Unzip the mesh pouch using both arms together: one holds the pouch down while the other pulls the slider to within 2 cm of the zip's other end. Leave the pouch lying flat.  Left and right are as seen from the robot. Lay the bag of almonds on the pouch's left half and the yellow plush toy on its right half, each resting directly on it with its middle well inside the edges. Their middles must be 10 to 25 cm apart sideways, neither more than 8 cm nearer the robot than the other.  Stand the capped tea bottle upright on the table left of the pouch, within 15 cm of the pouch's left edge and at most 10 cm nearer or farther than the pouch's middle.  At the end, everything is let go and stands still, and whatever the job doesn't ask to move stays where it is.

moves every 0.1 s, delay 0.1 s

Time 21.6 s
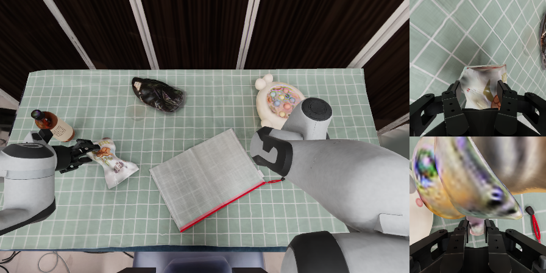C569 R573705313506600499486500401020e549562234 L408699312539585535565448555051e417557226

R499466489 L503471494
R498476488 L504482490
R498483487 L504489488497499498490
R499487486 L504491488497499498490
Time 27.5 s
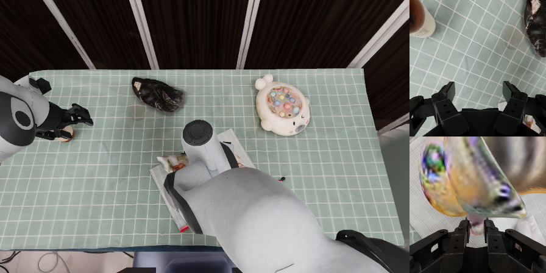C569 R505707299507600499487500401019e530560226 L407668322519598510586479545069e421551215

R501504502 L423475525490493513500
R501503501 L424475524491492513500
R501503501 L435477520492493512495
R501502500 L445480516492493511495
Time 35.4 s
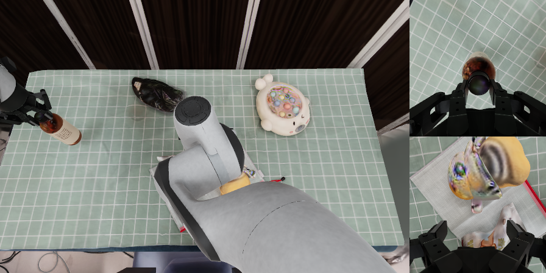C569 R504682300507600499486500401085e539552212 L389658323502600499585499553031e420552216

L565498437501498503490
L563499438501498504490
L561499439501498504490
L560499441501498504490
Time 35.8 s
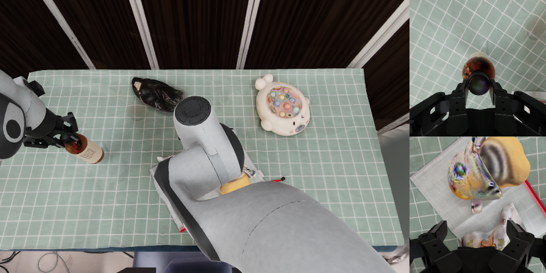C569 R504682300507600499486500401085e539552212 L410659306503600499585498553031e425548199

L559499442501498504490
L557501445501498504490
L556502448502497503490
L546508458502497502490
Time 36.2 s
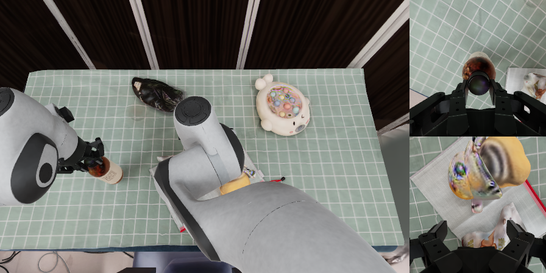C569 R504682300507600499486500401085e539552212 L429660289502600498585500552031e428547183

L535513467502497502490
L519515481502497502490
L508516492502497502490
L502513499501497502490
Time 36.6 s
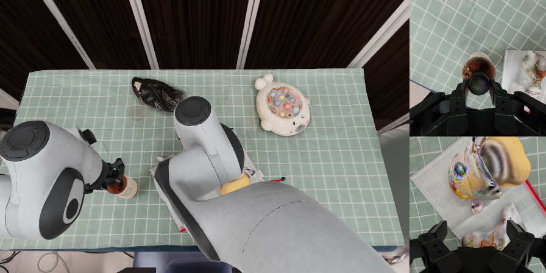C569 R504682300507600499486500401085e539552212 L439665279501600499585500552031e429548174

L501511502501497502490
L502509504500497501490
L503509505500497501490
L503508505500497501490
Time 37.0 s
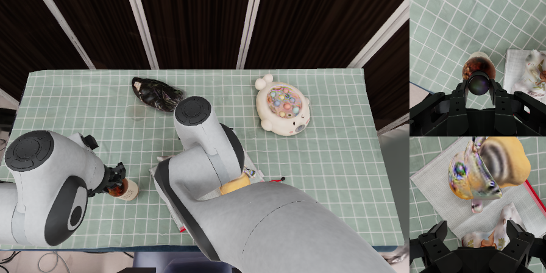C569 R504682300507600499486500401085e539552212 L439668278501600500585499552031e429548174

L503508506500497501490
L503506506499497502490
L503505506499497502490
L503504506499497502490
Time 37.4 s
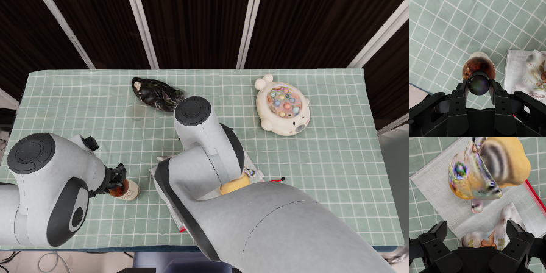C569 R504682300507600499486500401085e539552212 L439669278501600500585499553031e429548174

L503503506500497502490
L503502506500497501532
L503502506500498501532
L502502505499498501532
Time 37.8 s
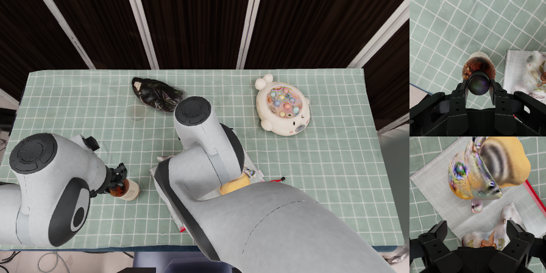C569 R504682300507600499486500401085e539552212 L439670278501600501584499554034e430548175

L500502504499499501526
L499493502498499501513
L498485500
L498475499498500501512
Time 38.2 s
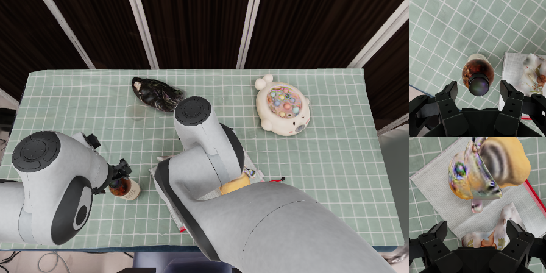C569 R504682300507600499486500401085e539552212 L440668280500600502584499555063e430548175

L498469497498500500512
L498466495499500501522
L497465492499500501512
L497474491500500501510
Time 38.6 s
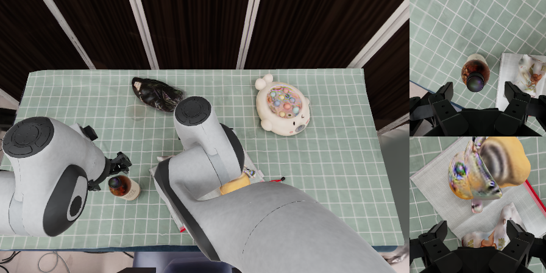C569 R504682300507600499486500401085e539552212 L441662282500600500583500555079e430548174

L496483490
L496491489
L496495489
L496497489
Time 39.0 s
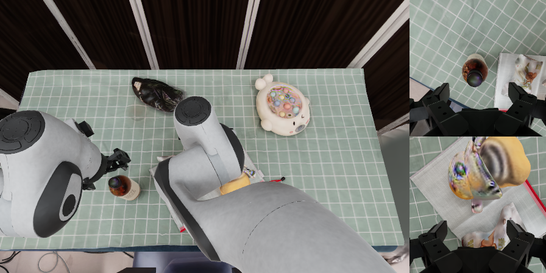C569 R504682300507600499486500401085e539552212 L441657282500600500583500555085e430549171

L496497491
L497497493
L497499494
L498501496
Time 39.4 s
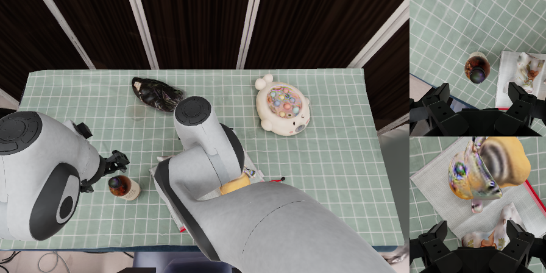C569 R504682300507600499486500401085e539552212 L440656280500600500583500555085e430549169

L498502498
L499502500
L499501502
L499500502
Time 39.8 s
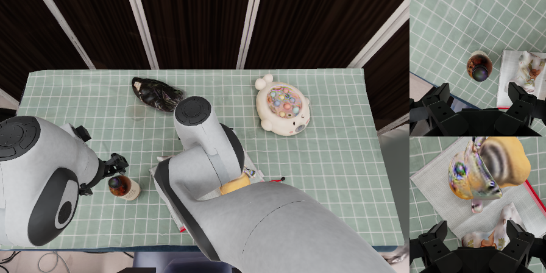C569 R504682300507600499486500401085e539552212 L440656279500600500583500555085e430550167

L500500503
L500500503
L500500503
L500500503
L500500503
L500500502
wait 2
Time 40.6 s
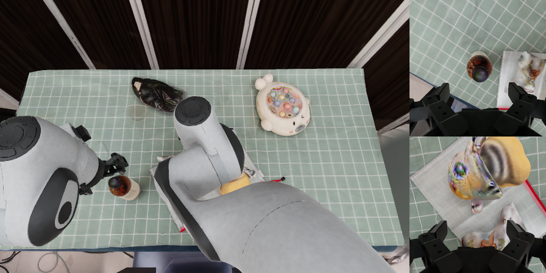C569 R504682300507600499486500401085e539552212 L440656279499600500583500555085e430550167

hold
hold
hold
hold
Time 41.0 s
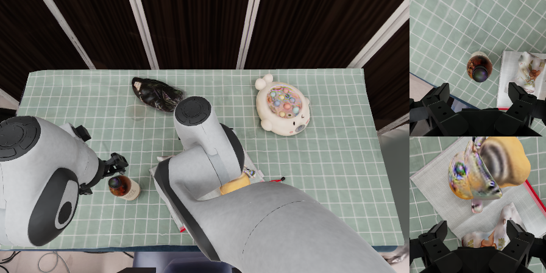C569 R504682300507600499486500401085e539552212 L440656279499600500583500555085e430550167

hold
hold
hold
hold
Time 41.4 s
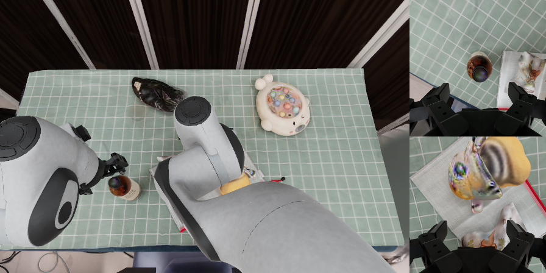C569 R504682300507600499486500401085e539552212 L440656279499600500583500555085e430550167

hold
hold
hold
hold
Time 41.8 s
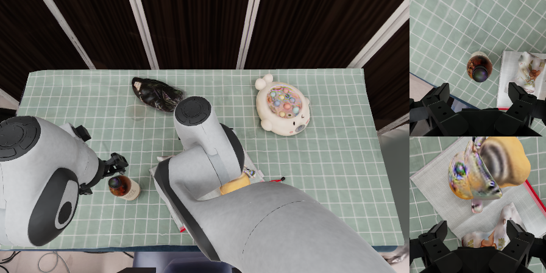C569 R504682300507600499486500401085e539552212 L440656279499600500583500555085e430550167

done
